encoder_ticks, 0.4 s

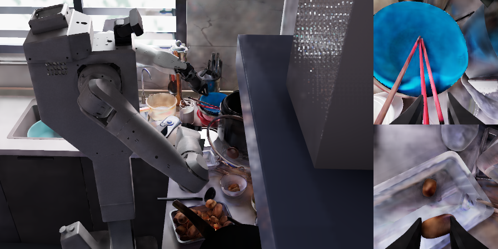R joints -54 -30 99 107 -70 -47 -32, 412 104 99, 32 36 -88, 90 -41 16, 31. L joints -11 72 -10 -117 113 19 -53, 500 442 236, 56 13 -82, 41 -90 13, 25. Camera 150 -1466 1356, 11 82 -56, 99 -13 0
1438,1703,3171,3268,1252,1519,1689,31,1920,2873,1937,715,3332,2268,1445,25

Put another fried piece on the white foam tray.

1440,1718,3180,3242,1265,1528,1692,28,1920,2873,1937,715,3332,2268,1445,26
